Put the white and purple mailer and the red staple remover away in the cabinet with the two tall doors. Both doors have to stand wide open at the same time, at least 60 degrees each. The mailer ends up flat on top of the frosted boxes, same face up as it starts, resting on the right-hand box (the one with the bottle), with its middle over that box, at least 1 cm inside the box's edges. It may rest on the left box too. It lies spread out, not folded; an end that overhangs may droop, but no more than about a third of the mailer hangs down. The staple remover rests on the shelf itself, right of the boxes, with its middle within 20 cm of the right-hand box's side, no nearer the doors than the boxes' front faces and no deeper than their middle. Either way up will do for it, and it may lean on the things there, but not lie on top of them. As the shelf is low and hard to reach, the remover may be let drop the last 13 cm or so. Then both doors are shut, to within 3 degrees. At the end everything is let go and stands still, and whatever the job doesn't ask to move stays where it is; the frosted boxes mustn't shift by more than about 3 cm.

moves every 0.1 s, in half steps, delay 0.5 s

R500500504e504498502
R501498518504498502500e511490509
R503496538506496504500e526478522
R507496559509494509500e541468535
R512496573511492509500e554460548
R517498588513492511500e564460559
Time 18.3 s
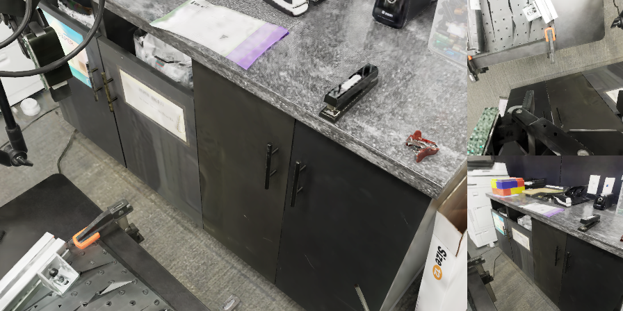C547 R441594371499600510443492582089e380511261

R520502598515494511500e571460570
R531510611515496511500e580462585
R541522618517496509500e583468597
R548536622515498507500e586478609
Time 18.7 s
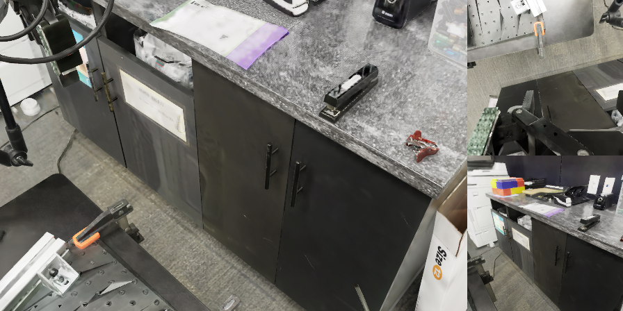C547 R442593381495599516440484579089e387506268

R560550623516502505500e587490619
R569566620512504503500e584504627
R575584614512504499500e580520635
R582602605508506495500e573536638
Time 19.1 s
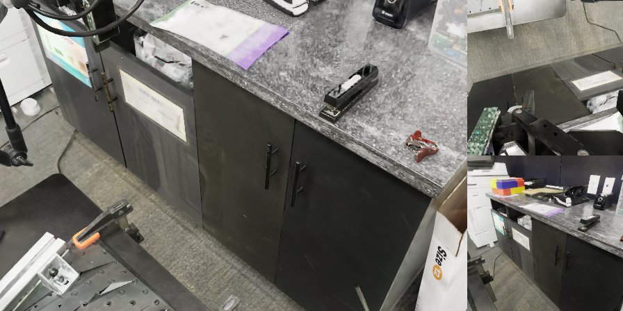C547 R447595399488596525439473575089e399500281

R587618595507508491500e565550638
R590630581503508486500e556566635
R591638565501506482500e544578630
R589642547500506480500e535588621
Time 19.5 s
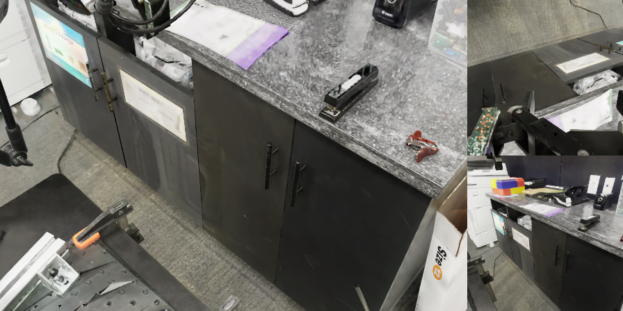C547 R460607424486593534441465573089e416499305

R584642533498504478500e525594610
R579636520494504475500e516600598
R571630510494502473500e509600585
R564616501494500473500e502598572
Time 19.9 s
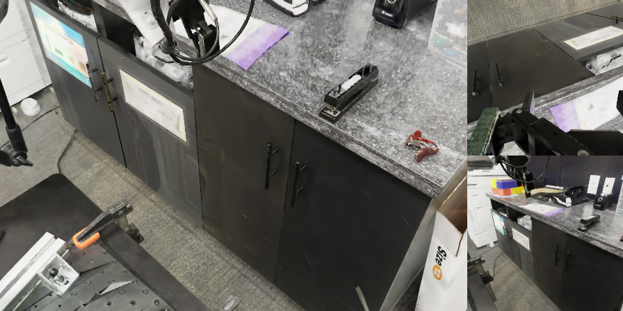C547 R480636442497593537442468575089e430512335

R557604492494498475500e497592560
R547588490492498477500e494584548
R539572489494498479500e493572536
R531556488495498484500e494558526
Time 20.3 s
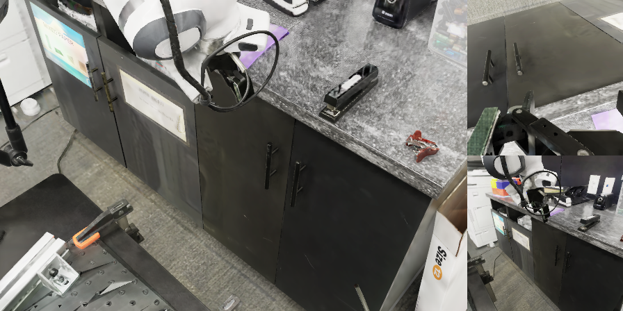C547 R496665446514593533440481578089e434531355

R523538492497498488500e495544518
R512518497498498494500e495524510
R504506500e498508504
hold
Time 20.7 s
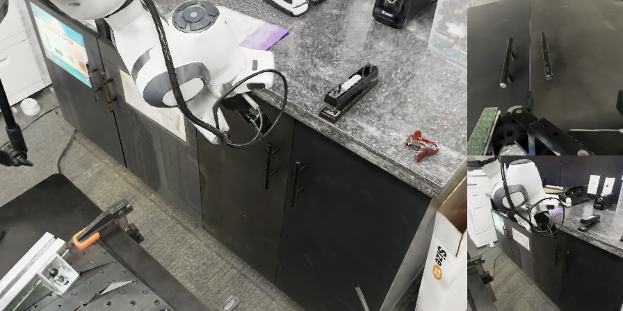C547 R505683444528591529437494577089e434547366

hold
hold
hold
R511520507500500500460
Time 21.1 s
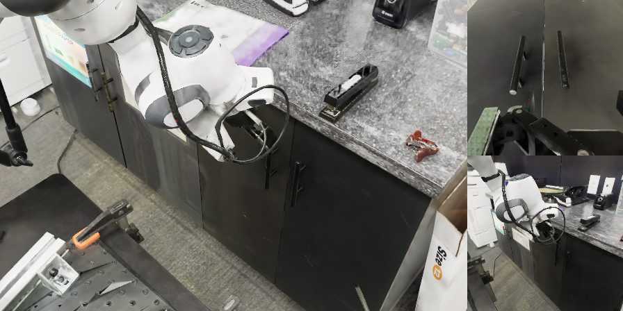C547 R509690442534590528436500577089e434555369

R521542516500500500460
R527552518500500500460
R521542518500500500460
R513526515500500500470
R507514511500500500480
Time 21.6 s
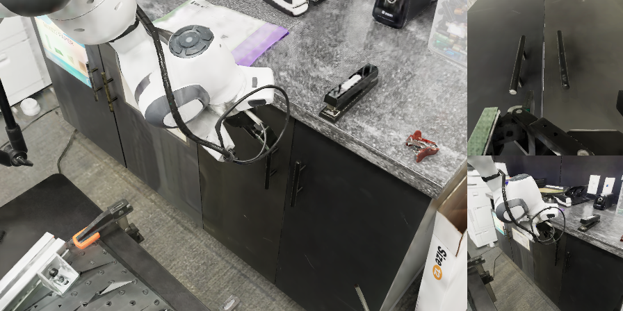C547 R509691442534590528436500577087e434556369

R507516507500502500491
R506514506
R507514507
R508514505
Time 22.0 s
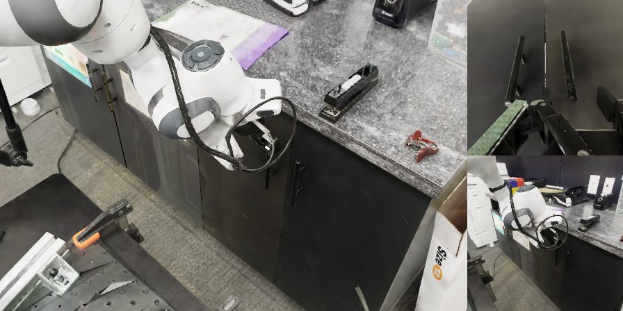C547 R514700445534590528436500577043e436566371

R508514505
R507514507
R506512506
R504508504
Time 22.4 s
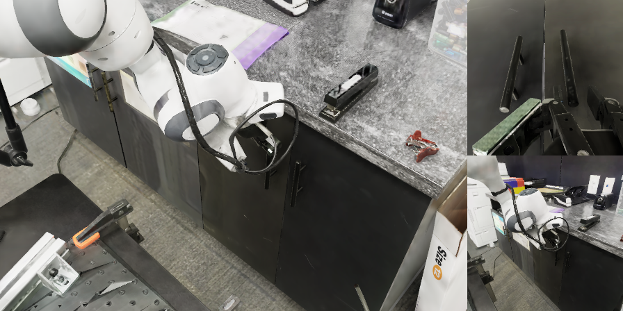C547 R515703446534590527436501577034e436570371

R502502502500500500466
R502500502500500500466
R500500502500500500469
R500500500500500500480
